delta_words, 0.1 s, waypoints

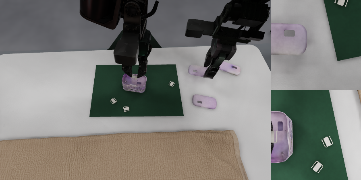R -5 472 312, -3 99 -14, -98 0 20, 19. L 272 521 358, 0 100 0, 24 0 97, 47. Camera 559, 0 88 47, 100 1 0

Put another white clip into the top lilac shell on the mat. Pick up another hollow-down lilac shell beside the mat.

R right 15 down 4 away 1 tipaway 0 close 5 L right 0 ccw 1 close 8
